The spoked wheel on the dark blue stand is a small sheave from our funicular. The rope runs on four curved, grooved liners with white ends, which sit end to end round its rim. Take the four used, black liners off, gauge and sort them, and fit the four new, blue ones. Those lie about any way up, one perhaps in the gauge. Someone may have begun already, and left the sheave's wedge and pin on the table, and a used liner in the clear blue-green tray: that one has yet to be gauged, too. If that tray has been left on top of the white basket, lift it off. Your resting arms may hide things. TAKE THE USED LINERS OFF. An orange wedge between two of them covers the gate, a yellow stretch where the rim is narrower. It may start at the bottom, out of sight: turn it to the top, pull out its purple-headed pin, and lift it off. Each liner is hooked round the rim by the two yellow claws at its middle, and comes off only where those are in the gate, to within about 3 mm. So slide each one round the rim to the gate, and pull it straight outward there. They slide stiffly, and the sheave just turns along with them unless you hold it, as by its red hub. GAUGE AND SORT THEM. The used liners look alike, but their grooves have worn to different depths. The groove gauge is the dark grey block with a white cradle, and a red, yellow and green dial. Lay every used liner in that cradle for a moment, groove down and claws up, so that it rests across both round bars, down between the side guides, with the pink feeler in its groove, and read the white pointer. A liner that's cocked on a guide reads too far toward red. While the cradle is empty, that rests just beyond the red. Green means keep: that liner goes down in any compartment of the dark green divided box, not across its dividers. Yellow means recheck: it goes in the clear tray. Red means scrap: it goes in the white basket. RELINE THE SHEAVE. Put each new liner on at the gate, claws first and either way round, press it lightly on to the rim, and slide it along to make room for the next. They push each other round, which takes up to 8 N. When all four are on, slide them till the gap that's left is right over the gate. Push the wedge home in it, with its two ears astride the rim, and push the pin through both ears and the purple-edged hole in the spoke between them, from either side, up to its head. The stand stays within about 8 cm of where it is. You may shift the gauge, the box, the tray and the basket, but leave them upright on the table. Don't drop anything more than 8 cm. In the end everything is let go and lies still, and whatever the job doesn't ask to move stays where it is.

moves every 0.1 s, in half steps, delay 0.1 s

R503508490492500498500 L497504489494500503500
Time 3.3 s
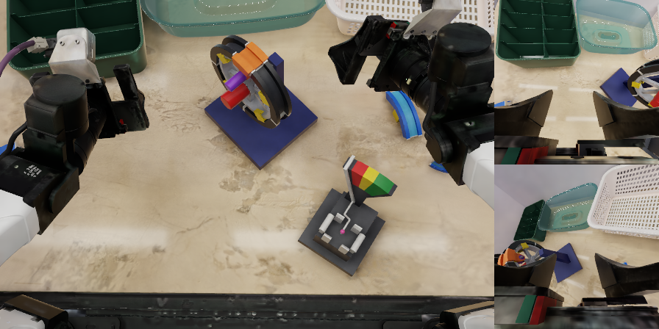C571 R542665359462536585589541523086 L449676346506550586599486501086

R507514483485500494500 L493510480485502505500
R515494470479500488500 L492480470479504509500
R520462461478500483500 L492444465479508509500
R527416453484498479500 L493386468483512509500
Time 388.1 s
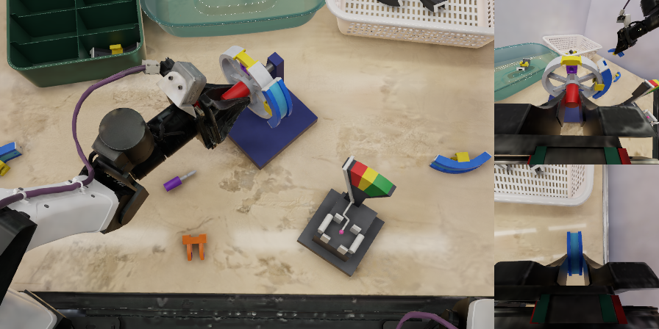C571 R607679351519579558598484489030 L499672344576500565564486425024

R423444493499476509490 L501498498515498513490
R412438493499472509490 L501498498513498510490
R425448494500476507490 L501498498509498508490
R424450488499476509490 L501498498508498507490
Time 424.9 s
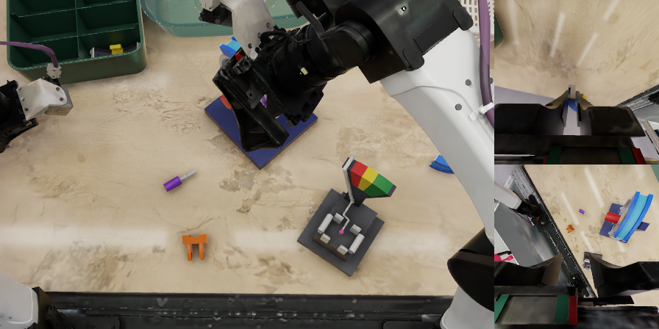C571 R503640316441581503548532581062 L397699336503600501540500408015

L576466484527532497490
L587472474528538495490
L577480480526534494490
L577484480526534494490
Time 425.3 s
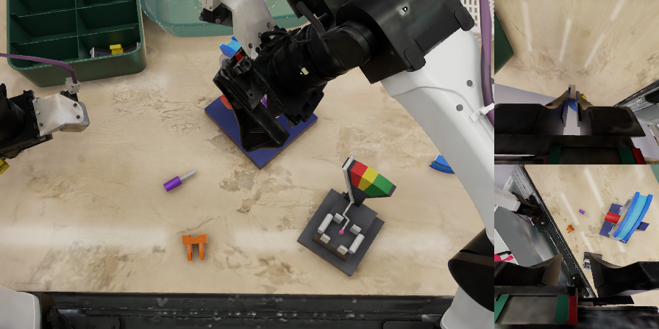C571 R503640316441581504548532582062 L407694330503600509528508404015

L578484481526534494490
L575486483525534493490
L578484481526534494490
L579484479526534494490
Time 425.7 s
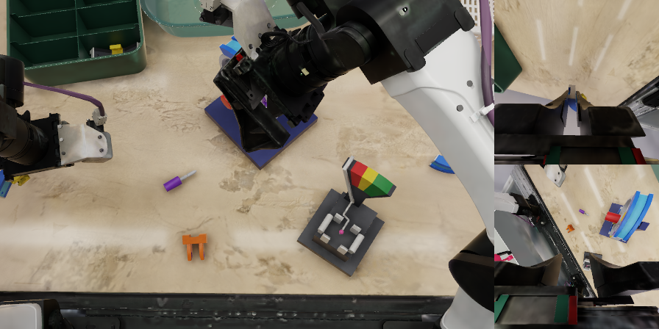C571 R503640316441581503548532582062 L417692324506598518514517402015

L572490479524530495490
L575486479524530495490
L575484479526528494490
L567488483524524495490
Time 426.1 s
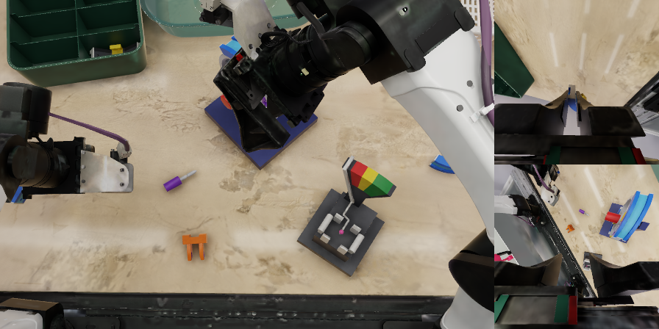C571 R503640316441581504548532582062 L427690319510596525500526403015

L569486480525524496490
L570484483527524497490
L564488486524520498490
R499500497 L565484484527520497490
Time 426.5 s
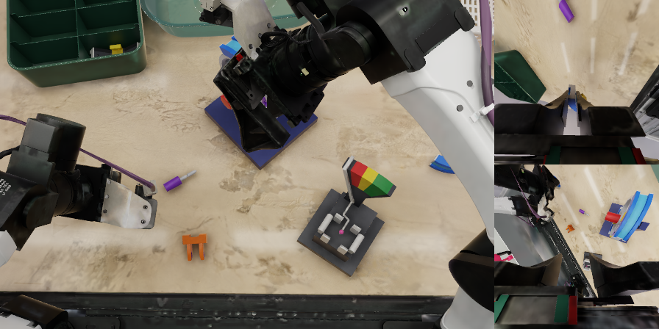C571 R503640316441581504548532582062 L439688313517593533481536409015

R501500494496500500500 L568482486530520496490
R501500494 L564484489528518495490
R491494492492502502500 L570482487527520493490
R477490491487504506500 L571478490530518492490
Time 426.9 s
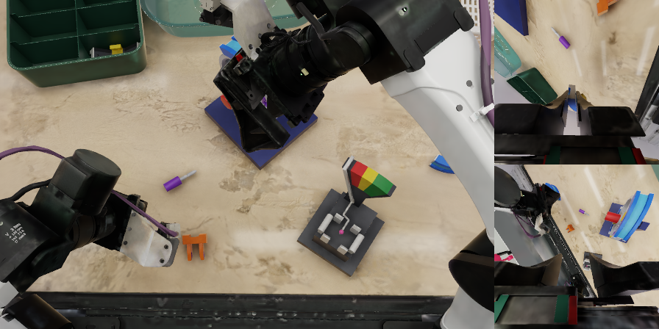C571 R503640316441581503549532581062 L450686307523589540467546417015

R473486491484504507500 L570480492527518493490
R459500488477502508500 L577478487528520491490
R447520483467500504500 L577474487529520489490
R444534477462498501500 L577474487528520488490
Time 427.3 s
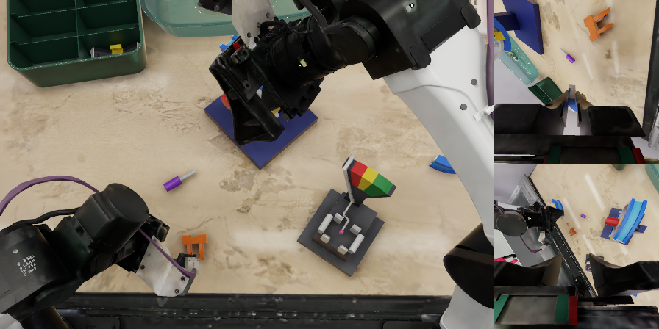C571 R501637317438578505550534580062 L458684303529585544457553427015

R447546467459498499500 L582474483527522486490
R459550455456498496500 L583472484527520486490
R468548451456498496500 L584472482527522486490
R464556454456498496500 L587474477526524487490
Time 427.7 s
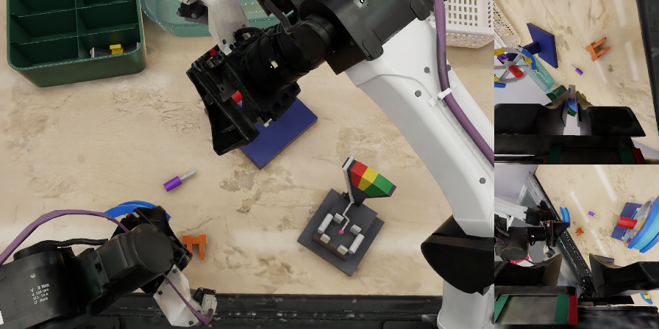C571 R495642315438579495551544574062 L469682298539579547448561441015

R460566458454498496500 L589474478526524487490
R458568464455498497500 L587472477526524487490
R455574470460498498500 L579474476523522488490
R459574472464498498500 L567474481521520487490
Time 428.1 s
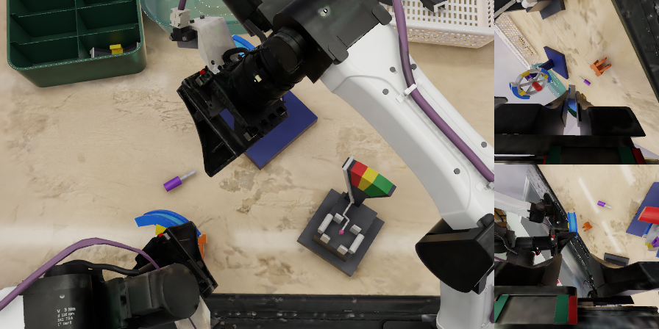C571 R491651309441578480553556564062 L482681291547575547438566457015

R460572473468498500500 L558474483519518488490
R464564475470498499500 L551474488517516487490
R467550481477498500500 L543480493513514489490
R474540481479496500500 L534482497510510490490
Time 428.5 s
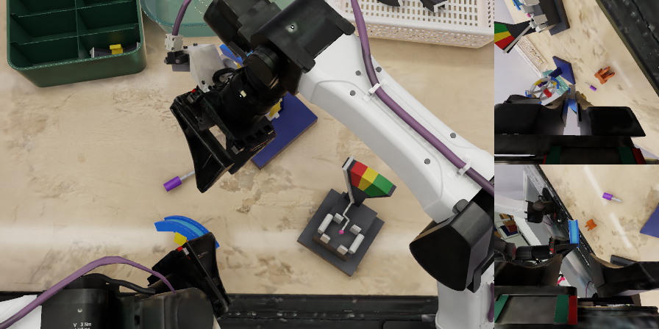C571 R488660307442577472555562557062 L488680288552572546435568466015

R481536480480496498500 L529484498509506492490
R485536478480496498500 L524488498507506492490
R488536477481496496500 L523488497507504492490
R491536476481496496500 L522486499507504492490
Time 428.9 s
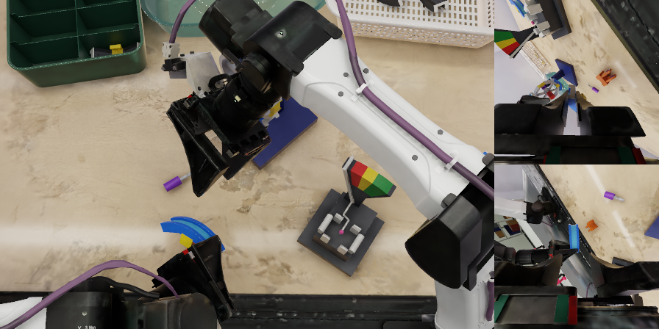C571 R487663306443576470555563555062 L489680287553571545434569469015

R490534478481496496500 L522486499507504492490
R490534478481496496500 L523488500505504491490
R490528478483496497500 L522486501505502491490
R489524480483496497500 L522486501506502490490
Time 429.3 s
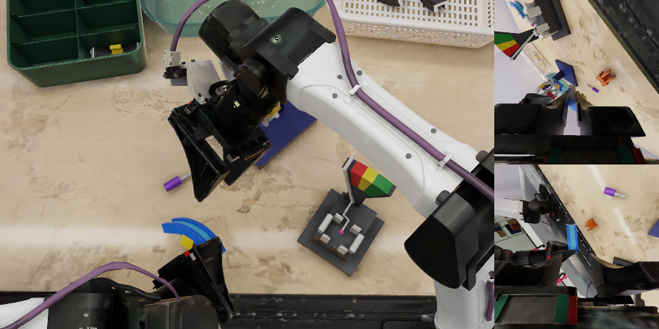C571 R487666305444576467556564553062 L490680286553572545433568470015

R490520481485496498500 L521484500506502490490
R489516482485498498500 L521484500506502490490
R489514482485498498500 L520484502506502490490
R489514482485498498500 L520484502506502490490
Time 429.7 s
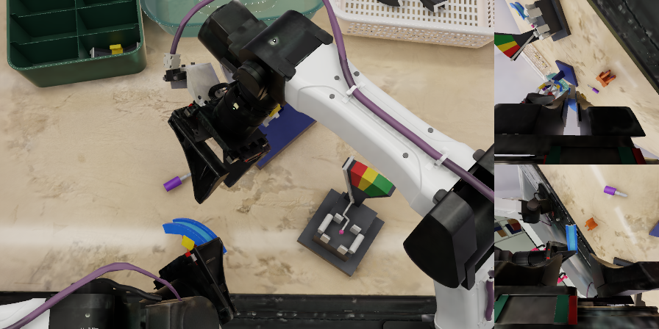C571 R487667305444576467556564552062 L490680286553572545433568470015

R491514483488496497500 L517486503505502491490
R495508488491498499500 L513490501503502495490
R500500493 L506496501
R503494495
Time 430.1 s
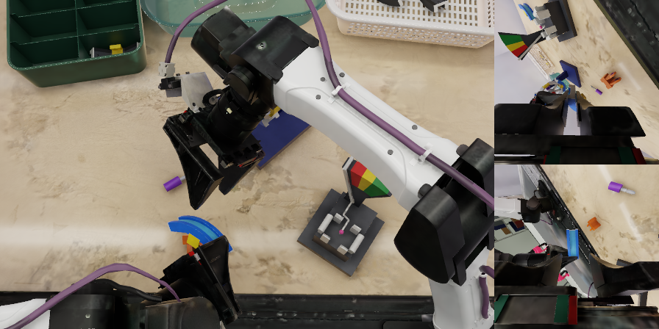C571 R485670303445574462556567550062 L492679286556569546436571472015

R505494499
R505496499
R505496499
R505496499
R504496500
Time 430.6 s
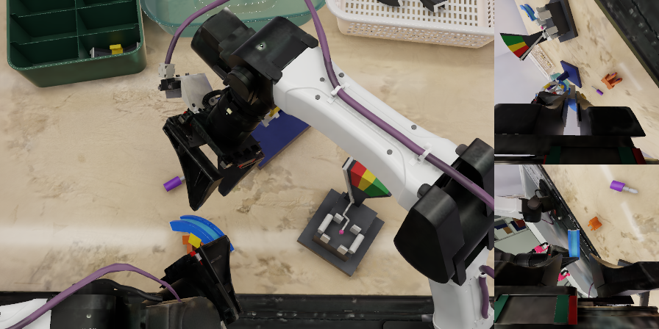C571 R485670302445574461556567549062 L493678286557568546436572473015

R503494502
R503492502
R502492501
R497494505505502503500
R492494507506502506500
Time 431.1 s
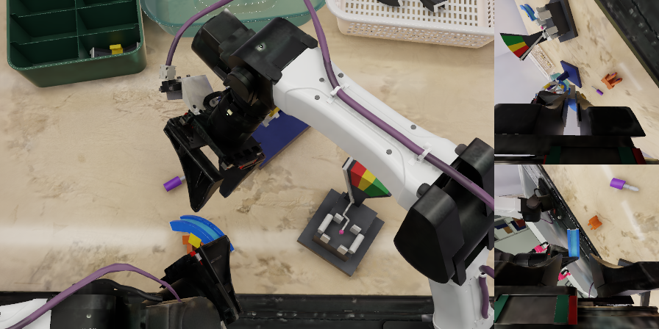C571 R486670302446574460556567548062 L493678286557568546436572473015

R483502497509502508500
R475512488510502510500
R474520478508502509500
R470522476509500508500
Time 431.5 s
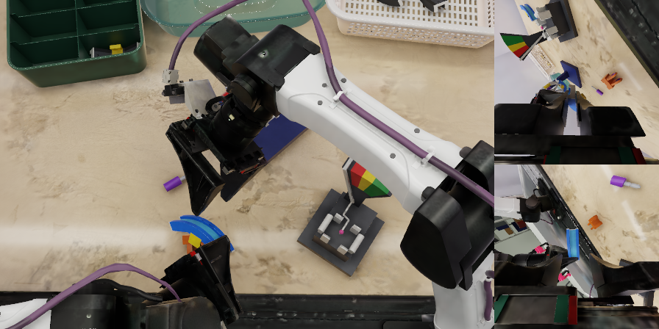C571 R486671301445574461557567548062 L493678286557568546436572473015

R472520481509500508500
R474514489509500508500
R480512495509500505500
R483508497509500505500
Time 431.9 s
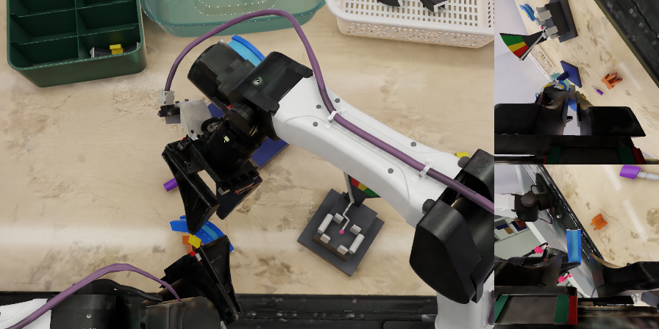C571 R484675295445573460556568547062 L492679286557568546436572473015

R485508494507498504500
R489510491507498504500
R488508493507498504500
R490506494508498502500
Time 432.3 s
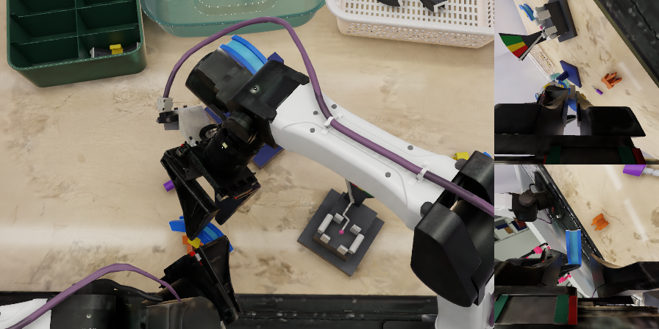C571 R484677293445573460556568547062 L492679286556569546435571473015

R489504496508498502500
R489502498507498504500
R490502501507500504500
R491500504507500504500
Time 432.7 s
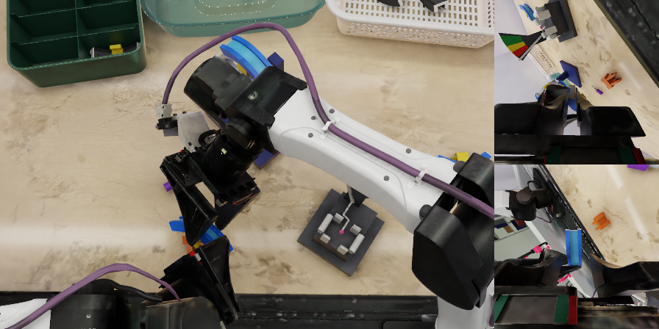C571 R484678292446573459556568547062 L492679286556568546435571473015

R490500506509500505500
R490498506509500505500
R490498506509500505500
R490498506508498502500
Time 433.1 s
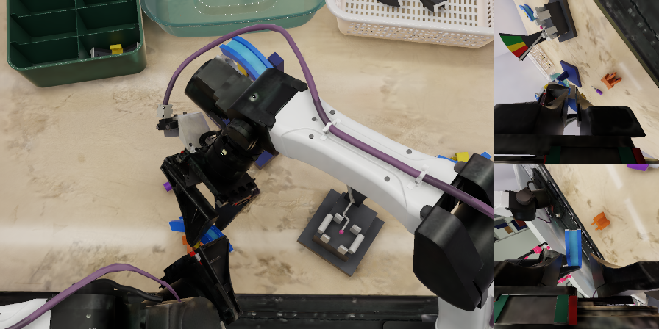C571 R483678292445573459556568547062 L492679286557569546435571473015

R494500503506498501500
R497504505
R499502506
R499502506
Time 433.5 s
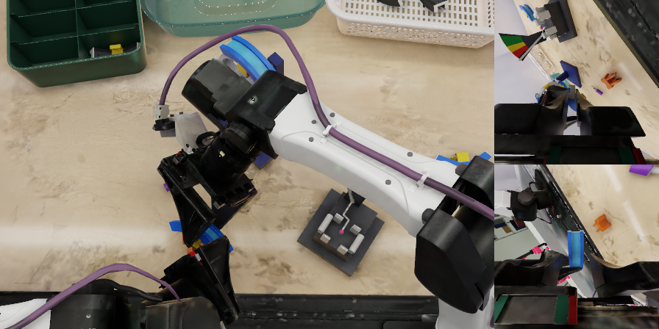C571 R483678292445573460555568549062 L492679286557569546435571473015

R500500504
R498500503
hold
hold
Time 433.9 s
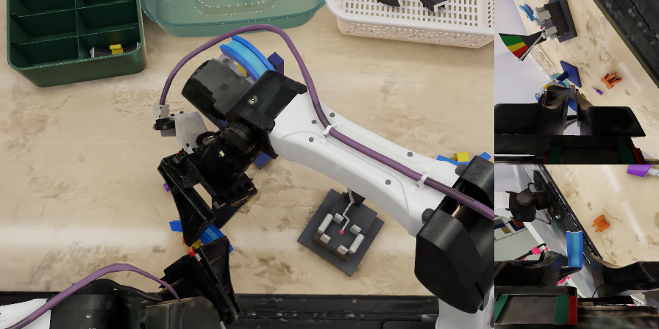C571 R483678292445574461555567550062 L492679286557569546435571473015

hold
hold
hold
hold
hold
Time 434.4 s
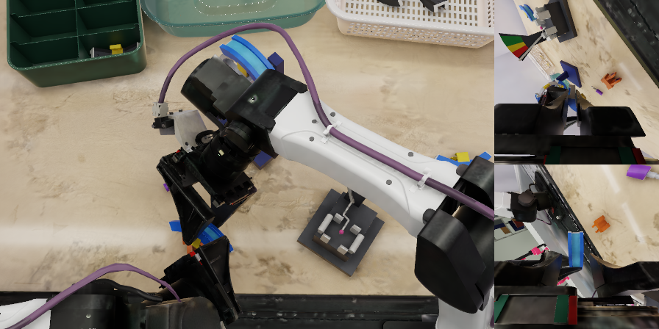C571 R482678292444574462555567550062 L492679286557569546435571473015

R502502501498500499460
R502502501498500499460
R502504501498500499465
R500500496497500501487
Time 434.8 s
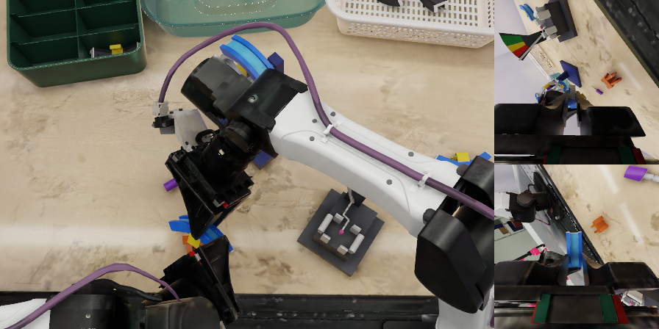C571 R482678293445574462555566551030 L492679286557568546436571473015

R500500496497500501487
R500500496497500501487
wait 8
L503500499500500500524
L500500500500500500524
L502500501501498498522
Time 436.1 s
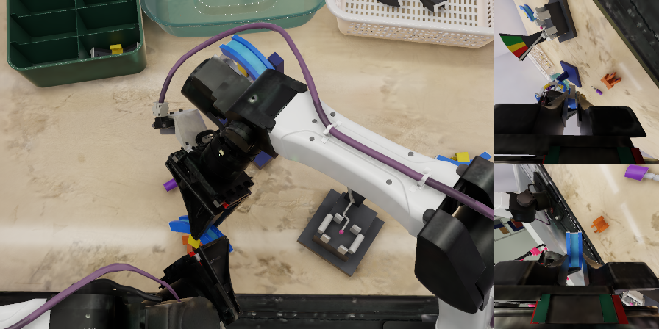C571 R482678293445574462555567550030 L492679286557569546435571473026

hold
hold
hold
hold
L494500503502496501500
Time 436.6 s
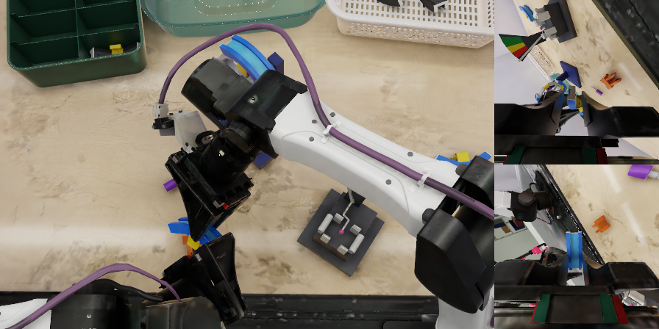C571 R482678292444573461554568550030 L492679286557569546435571473038

L486504504501494503500
R502502504 L472500496500490507500
R503504502502500497490 L457496487501486510500
R519496511508502493490 L459478467500490507500
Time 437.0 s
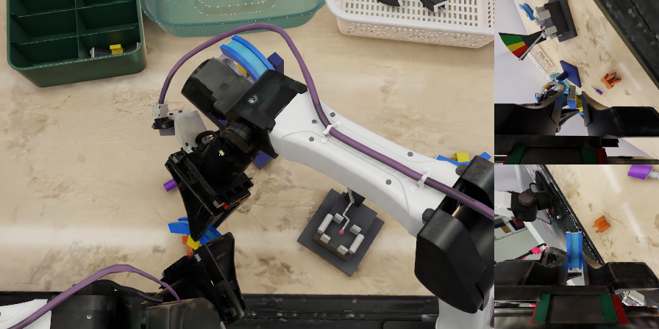C571 R482678292444573461554568550030 L492679286556569546435571472038

R533490519515502490490 L466454455500494500500
R549466531527504490490 L485444459500498493500
R560442537536504491490 L494450471500500493500
R563424543540504495490 L496466486501500494500
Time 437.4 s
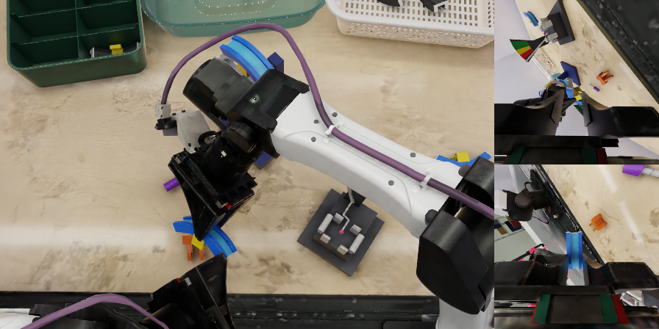C571 R484678293446576463556565551030 L490675279556569545434571474038

R561414551545506498490 L506470501503502490512
R557416558547506499490 L516468512505504484512
R556422560546506497490 L526462519506506478509
R553426568547508495490 L525466540509506473500
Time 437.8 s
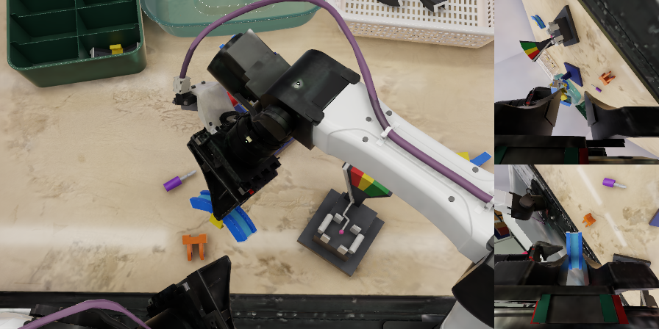C571 R492666299445581480558555561030 L491671277561566545438574476050

R552428574548508493490 L520476558513506470500
R550432573547508495490 L517484563513506470500
R546436580547510495490 L519478564515506467500
R545438586550512494490 L523470564515508462500
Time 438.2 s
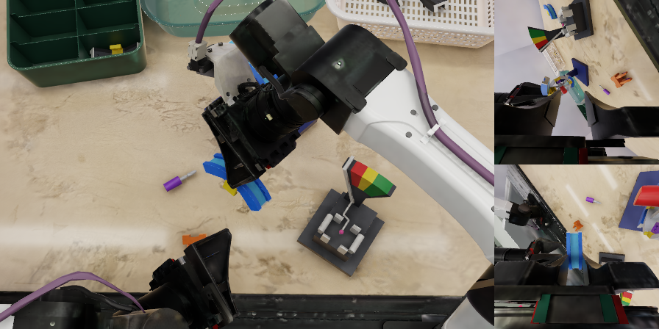C571 R497657308445583497560543567030 L492670287567555549448583478050

R540442586547512495490 L521470560514508464500
R536446593550514494490 L518468561517508463500
R534450601550516494490 L519464559519508463500
R529452602550516494490 L516466556518508464500
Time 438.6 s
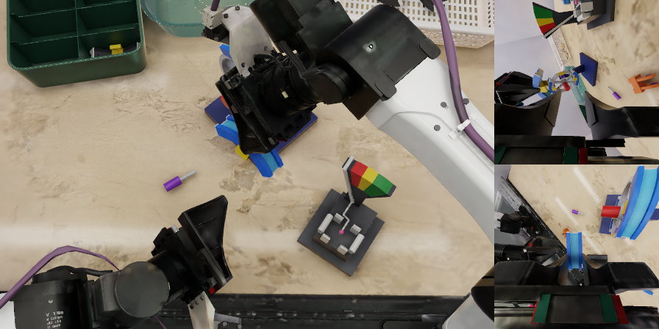C571 R501652318447584513565530570030 L491669298572543554460590482050

R524452613554518494490 L515462557518506464500
R522456621557520494490 L514458559521506464500
R518464612552518493490 L513464549518506469500
R519474603545518494490 L509466552521506468500
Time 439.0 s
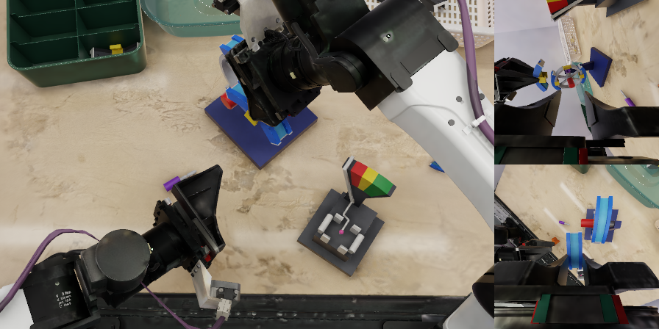C571 R504648329450581531570516570030 L490668309575529559473595486050

R518482593539516493490 L507460555523506465500
R514488575531514495490 L505458563524506463500
R513494558522510494490 L504454565526506462500
R509498544517508494490 L507448560527508460500
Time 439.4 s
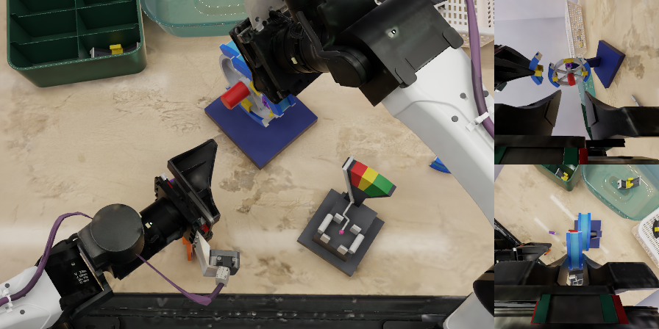C571 R506646337453577543573506568030 L489670319575520563483598490050

R508498537515508495490 L507444555530508460500
R507498536512506495490 L507448548527506465500
R506498534512506495490 L505456540521506471500
R506498529509506496490 L503460532517504475500
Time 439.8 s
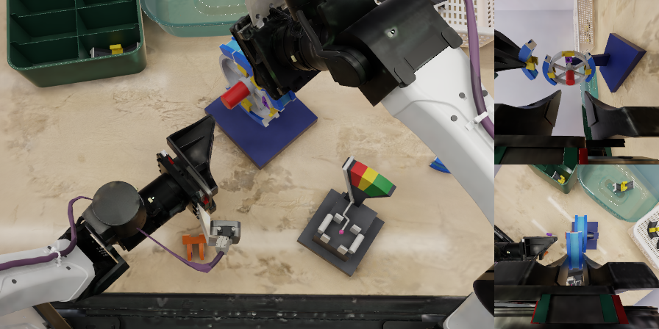C571 R506646339454576546574503567030 L489673329576509565493600495050

R503498523508504498490 L503460527515504478500
R502496513 L505460519511504481500
R499494506 L507464516509504484500
R500496500 L507468516508504486500
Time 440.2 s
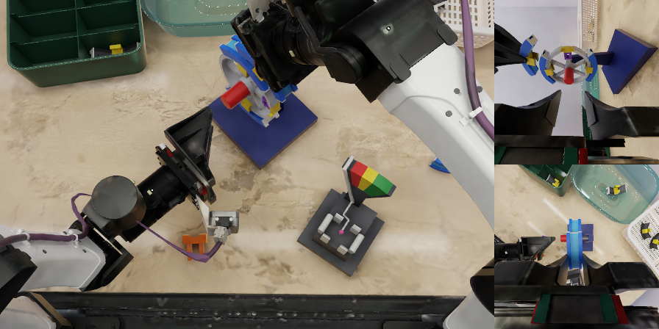C571 R507646342457575550575499566030 L489673333576504565497600498050

L506478517504502489500
L503486518502502492500
L504486516502502492500
L503484518502502492500
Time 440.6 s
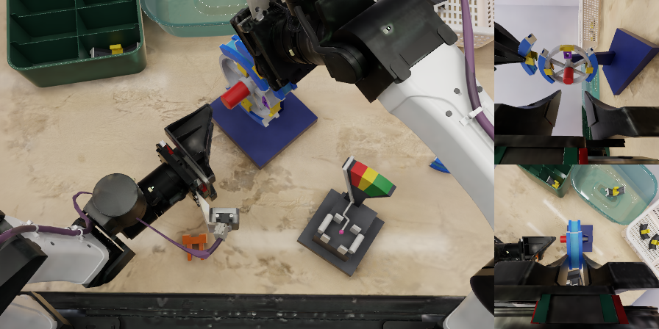C571 R507646342457575551575499566030 L489674334576503565498600498050

L505482515502502492500
L505480512502502492500
L507476508505504491500
L507476508505504491500
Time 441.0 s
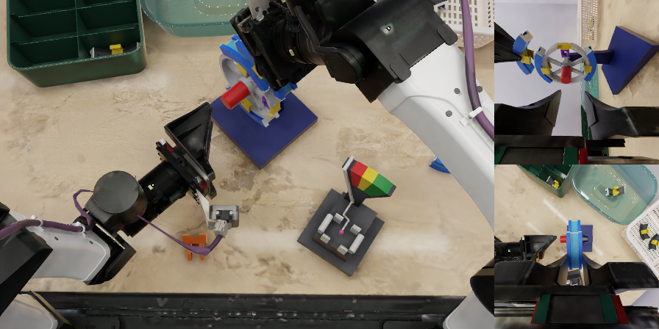C571 R507646342457575551575499566030 L488675335575504566498600497050

L507476508505504491500
L505478507504502493500
L503484502503502495500
L503494499
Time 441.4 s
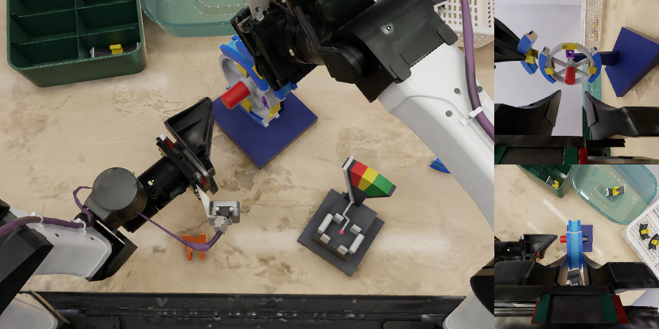C571 R507646342457575551575499566030 L489673336576500565500600499050

hold
hold
hold
hold
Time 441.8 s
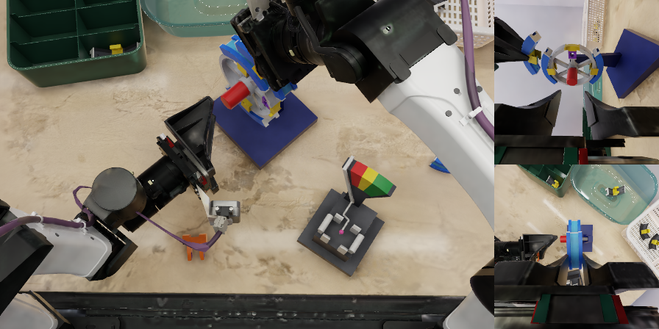C571 R507646342457575550575499566030 L489672336576499565502600499050

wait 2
L501502503
L504504505499498502500
L516504516
L528504528496496502500
L525506524
L524510523495496504500
L524518514494498506500
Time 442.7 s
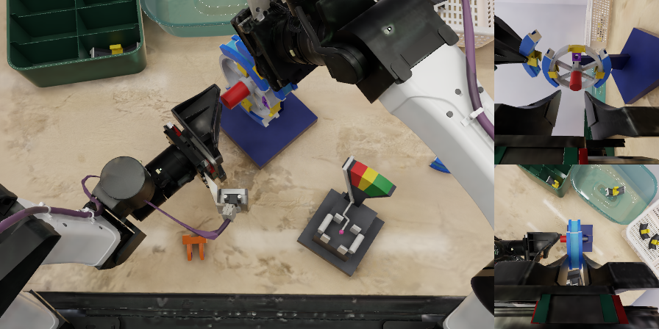C571 R507646342457575551575499566030 L492670340576497565503600501050

L529524514494500506500
L527522513494500506500
L520518509494500506500
L517514507495500504500
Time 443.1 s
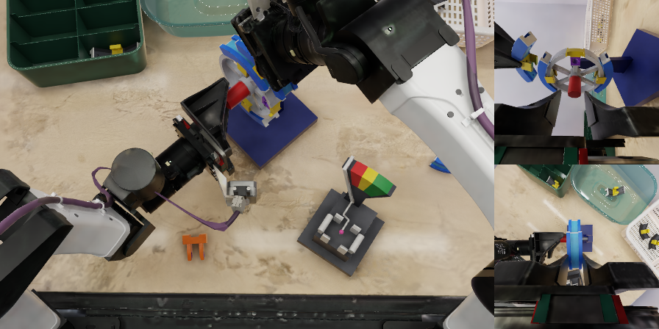C571 R507646342457575551575499566030 L495670343576497565503600501050

L519512507
L521514508495500504500
L519516504495500504500
L515518502495500504500
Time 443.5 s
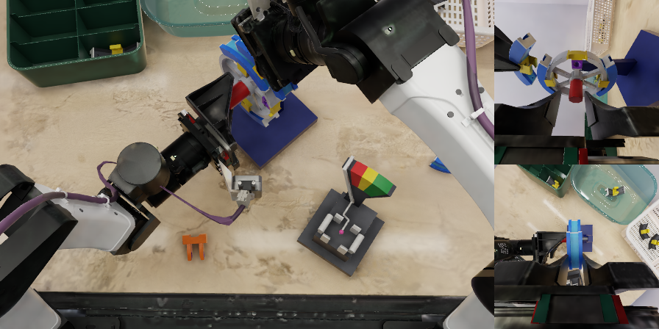C571 R507646342457575551575499566030 L497669345576496565503600502050

L512518500494500506500
L510516499495500504500
L508512498495500504500
L508514498495500504500
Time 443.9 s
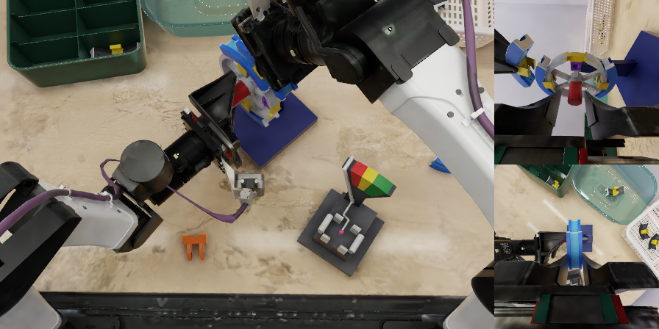C571 R507646342457575551575499566030 L498670345576497565503600501050

L508514498495500504500
L508514498495500504500
L506514497
L504512498
